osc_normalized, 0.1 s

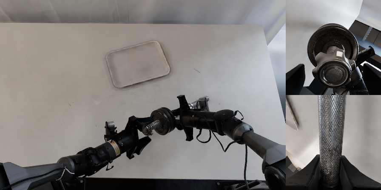R 265 -72 105, 30 66 -69, -80 -23 -56, 24. L 198 14 161, 51 -75 -42, 56 -8 82, 78. Camera -14 21 930, 41 1 -91, 1 -100 -1

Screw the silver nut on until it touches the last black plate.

[-0.002, 0.000, 0.000, 0.000, 0.000, 0.000, 1.00, -0.002, 0.000, -0.003, 0.000, 0.000, 0.000, -0.58]
